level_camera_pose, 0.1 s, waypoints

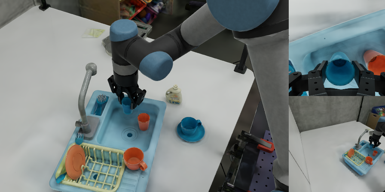R -56 762 689, 0 100 0, 84 0 -54, 38. Camera 887, 0 73 69, 100 0 0
R486690422500600500584500446038

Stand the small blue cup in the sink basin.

R486693422500600499584500446000
